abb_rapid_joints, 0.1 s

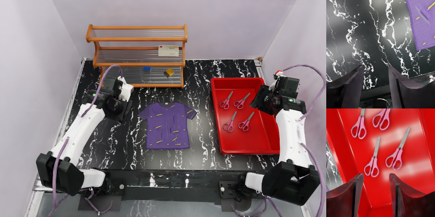R joints -15 74 68 -44 -8 10, 325 -364 202, 66 -4 -75, -29 -94 -20, 40. L joints -15 77 72 -62 1 3, 262 232 174, 38 -12 -92, -31 -95 0, 38. Camera -142 32 947, 51 2 -86, 2 -100 -1
T_ROB_R: MoveAbsJ [-14.8,74.0,68.0,-43.8,-8.2,9.5], vmax, fine, tool0;
T_ROB_R: g_MoveTo 39.9;
T_ROB_L: MoveAbsJ [-15.5,77.2,72.1,-62.3,1.0,2.7], vmax, fine, tool0;
T_ROB_L: g_MoveTo 38.0;

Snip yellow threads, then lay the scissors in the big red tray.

Stop;
